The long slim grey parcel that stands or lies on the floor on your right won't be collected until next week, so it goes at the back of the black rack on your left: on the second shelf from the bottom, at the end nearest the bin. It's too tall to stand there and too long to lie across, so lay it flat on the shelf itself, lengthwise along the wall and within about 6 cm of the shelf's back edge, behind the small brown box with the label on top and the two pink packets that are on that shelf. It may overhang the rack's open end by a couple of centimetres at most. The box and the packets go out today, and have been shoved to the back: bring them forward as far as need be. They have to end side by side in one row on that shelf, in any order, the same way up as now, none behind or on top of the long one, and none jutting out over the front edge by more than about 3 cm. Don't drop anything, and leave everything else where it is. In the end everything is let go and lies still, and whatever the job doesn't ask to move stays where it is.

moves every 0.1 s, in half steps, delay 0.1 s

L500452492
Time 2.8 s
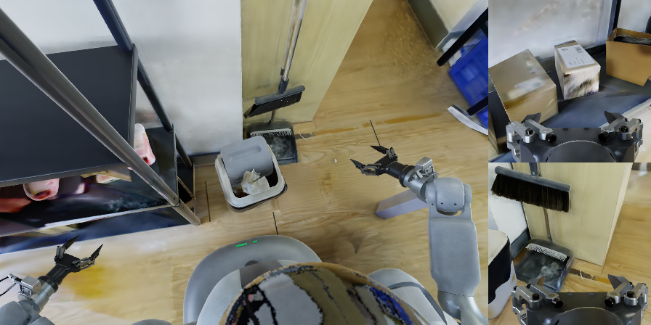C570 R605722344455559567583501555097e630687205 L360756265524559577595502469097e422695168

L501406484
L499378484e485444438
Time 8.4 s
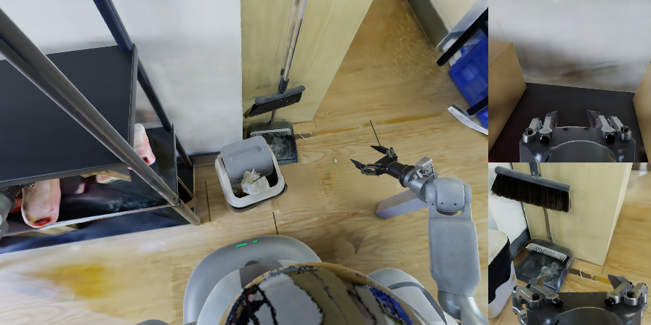C570 R605722344455559567583501555097e630687205 L341686313474562574595500533045e385642170

L551470449511508504500e541496426
L552474453509508504500
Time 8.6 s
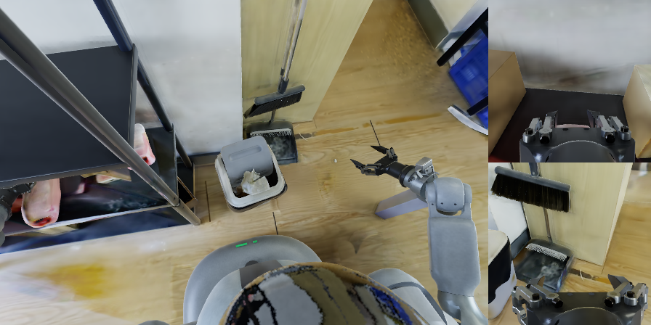C570 R605722344455559567583501555097e630687205 L346681306476557578595500530045e390643161

L557478458508508502500
L560478465508508502500
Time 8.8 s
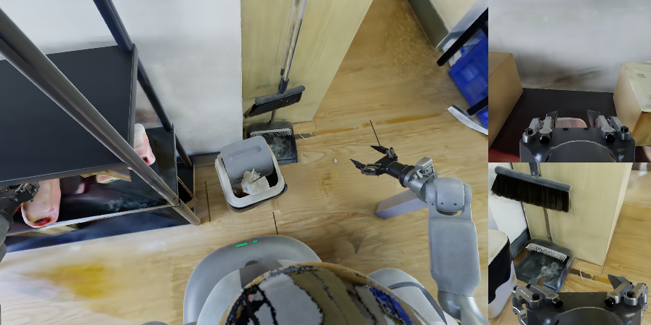C570 R605722344455559567583501555097e630687205 L349679303477556580596500528045e394644157

L568482476507508503540e534474451
L570486483506506503540e528460459
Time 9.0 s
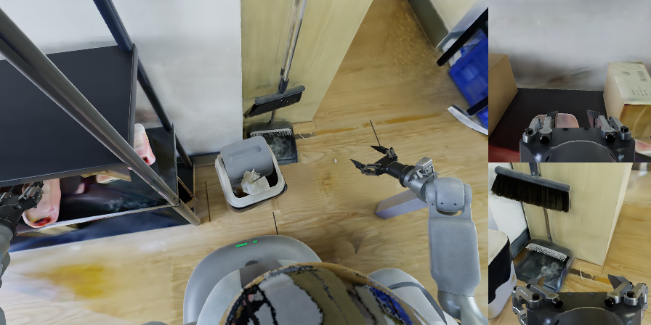C570 R605722344455559567583501555097e630687205 L355677299478553582597500526050e398644152

L577494492502506502540
L575494500502504500522
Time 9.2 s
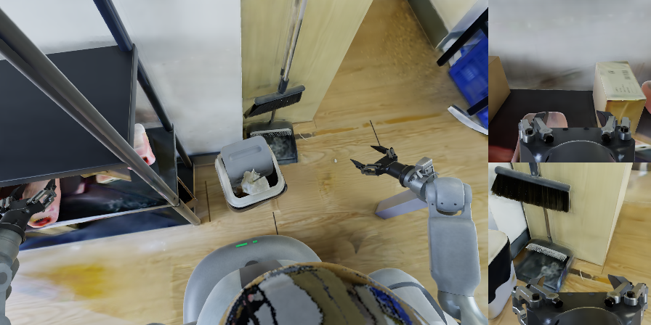C570 R605722344455559567583501555097e630687205 L362676298479552583597501524080e400641148

L572496506502504500510e507472487
L562498506e504462491
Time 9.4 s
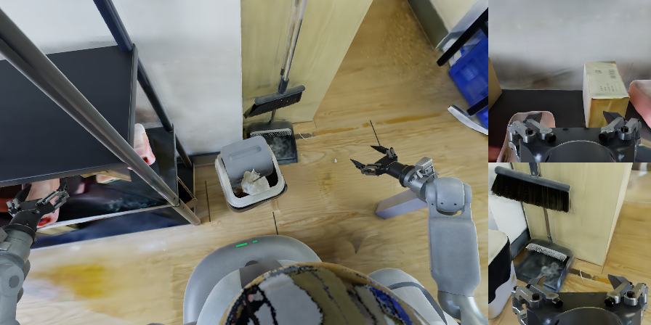C570 R605722344455559567583501555097e630687205 L369676298480551584597501523094e401639146

L550500503
L532498504
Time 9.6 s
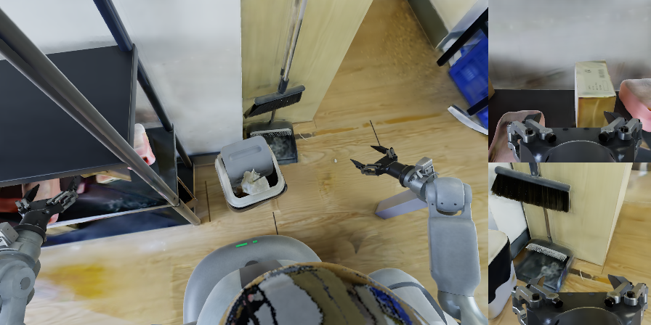C570 R605722344455559567583501555097e630687205 L374676298480551584597501523095e402636146

L526498503502504500500
L524500503e498466498
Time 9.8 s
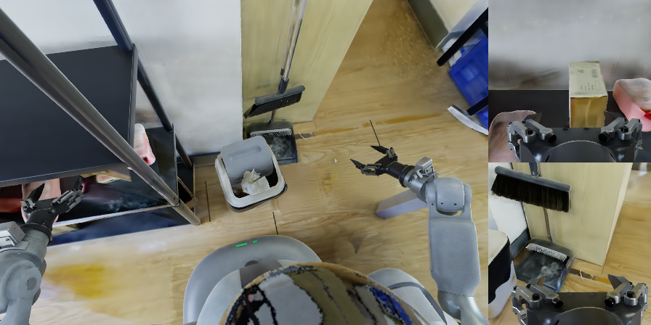C570 R605722344455559567583501555097e630687205 L377675299481551584598501522095e402635146

L524502501e498460500
L522500502
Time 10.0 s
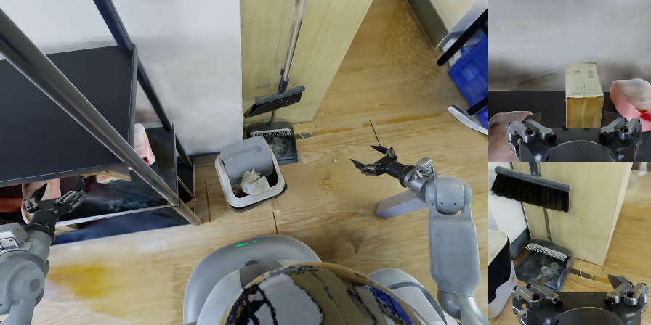C570 R605722344455559567583501555097e630687205 L379675299481550584598501522095e402633145

L520498504
L520498504
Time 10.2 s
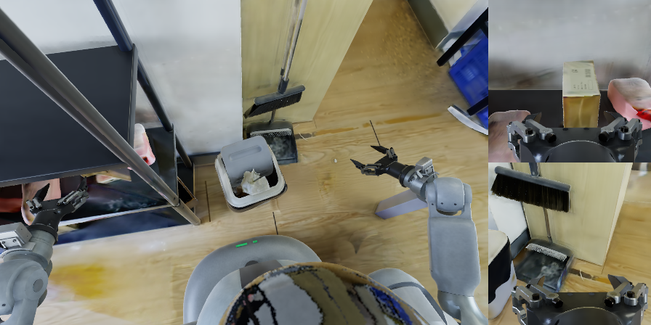C570 R605722344455559567583501555097e630687205 L380675299481550584598501522095e402631145

L520498504e498480502
L520500504e498478502
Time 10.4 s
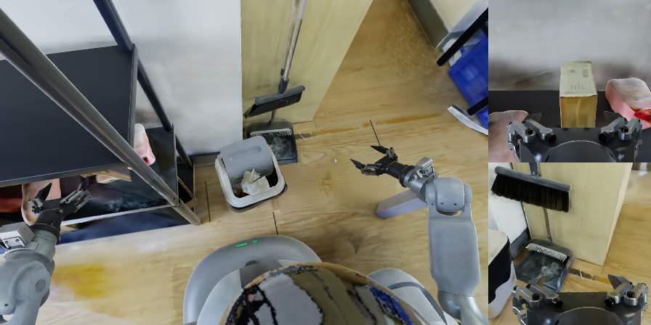C570 R605722344455559567583501555097e630687205 L382675299481550584598501522095e401630145

L514500503
L508500502
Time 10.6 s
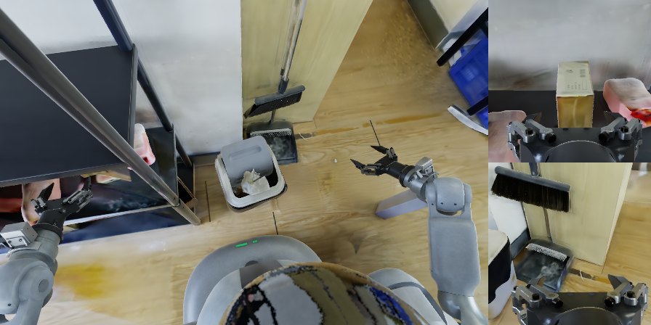C570 R605722344455559567583501555097e630687205 L383675299481550584598501521095e401628146

L504500501
L504500501
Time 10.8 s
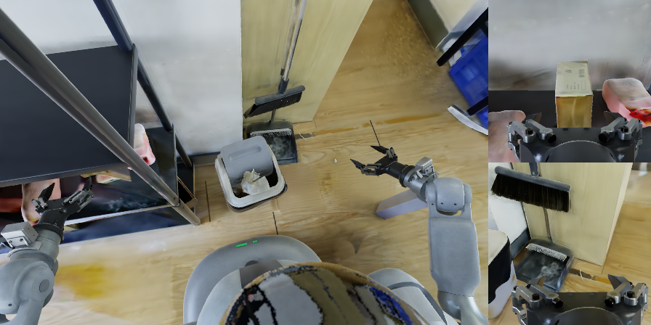C570 R605722344455559567583501555097e630687205 L383675299481550584598501521095e401628146

L504500501
L504500501
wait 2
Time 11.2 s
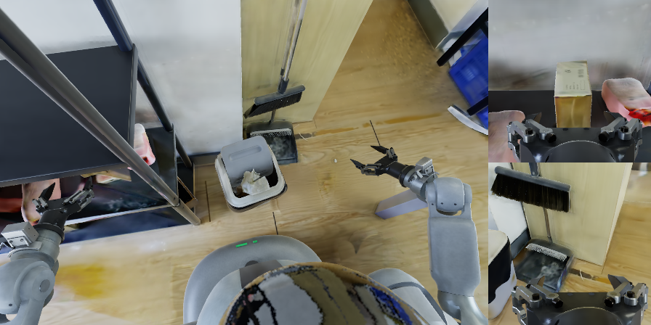C570 R605722344455559567583501555097e630687205 L384675299481550584598501521095e401628146

hold
R498502500e504496501
R494508497496496499500e513486505
R487516493493490497500e528472513
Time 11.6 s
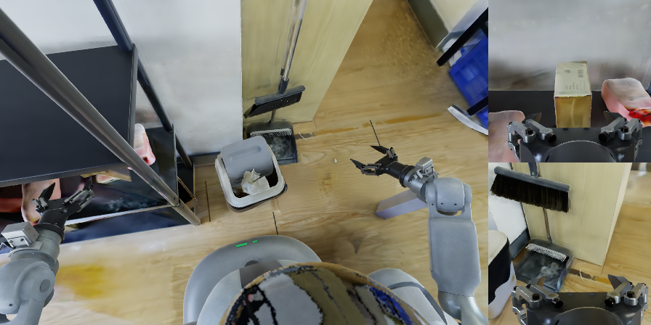C570 R605722344455560566583501556097e631685205 L384675299481550584598501521095e401628146

R483526491487486495500e543456522
R483536484483484493500e553442531
